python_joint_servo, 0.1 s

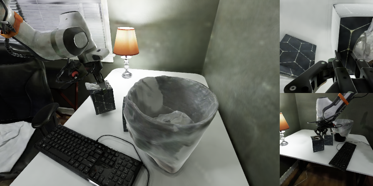R joints 0 25 -1 -110 -16 146 52, 667 -28 158, 16 -15 -98, 65 76 -1, 19. Camera 173 -432 522, 78 33 -53, 39 -92 -1
arm.servo_j([0.005, 0.444, -0.020, -1.929, -0.271, 2.544, 0.901])
arm.gripper.move(0.019)

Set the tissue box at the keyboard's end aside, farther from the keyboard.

arm.servo_j([-0.002, 0.426, -0.011, -1.944, -0.259, 2.536, 0.885])
arm.gripper.move(0.000)
